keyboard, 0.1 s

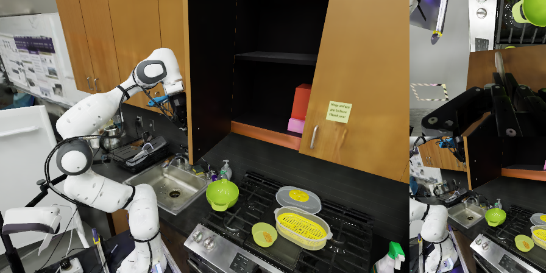R -67 392 881, 29 93 -24, 62 1 79, 11. Camera 1145, 0 42 91, 100 0 0

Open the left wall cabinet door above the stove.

> f1 s1 z25
